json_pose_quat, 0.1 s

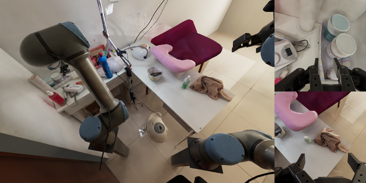R 369 -370 434, 49 0 -87, -1 -100 0, 87. L 452 817 113, -33 53 -79, 57 77 28, 33. Camera -118 2 763, 56 16 -82, 16 -98 -8
{"right": {"position": [0.369, -0.370, 0.434], "rotation": [0.000, 0.968, -0.003, 0.252], "gripper": 0.087}, "left": {"position": [0.452, 0.817, 0.113], "rotation": [0.242, -0.255, -0.910, -0.221], "gripper": 0.033}}

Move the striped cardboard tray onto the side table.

{"left": {"position": [0.440, 0.830, 0.086], "rotation": [0.243, -0.253, -0.910, -0.220], "gripper": 0.014}}
